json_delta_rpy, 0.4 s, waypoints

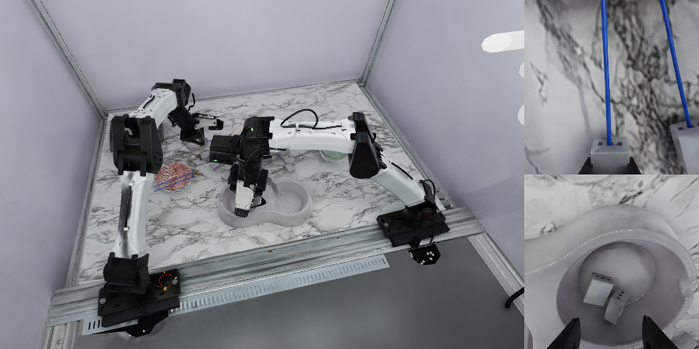R 181 73 83, 5 11 -99, 40 91 12, 45. L 483 172 32, 4 -33 -94, -98 18 -11, 23. Camera -263 151 768, 58 -16 -80, -27 -96 0

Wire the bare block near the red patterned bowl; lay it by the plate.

{"right": {"position": {"x": 0.0, "y": -0.4, "z": -7.7}, "rotation": {"roll": -1.8, "pitch": -1.0, "yaw": -0.2}, "grip": 0.49}, "left": {"position": {"x": 2.7, "y": -0.5, "z": -8.8}, "rotation": {"roll": 0.3, "pitch": -1.1, "yaw": -0.8}, "grip": 0.11}}
